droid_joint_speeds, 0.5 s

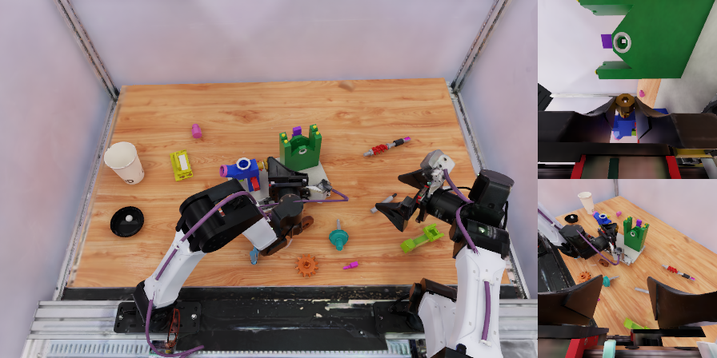R joints -22 41 34 -27 -69 -33, 226 -236 216, 63 75 -21, 77 -64 1, 86. L joints -57 130 53 77 -59 90, 374 28 102, 100 3 -1, -1 1 -100, 34. Camera -179 3 955, 51 4 -86, 1 -100 -4

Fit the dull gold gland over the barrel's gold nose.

[0.00, 0.00, 0.00, 0.00, 0.00, 0.00, 0.00, 0.00, 0.00, 0.00, 0.00, 0.00, 0.00, 1.00]
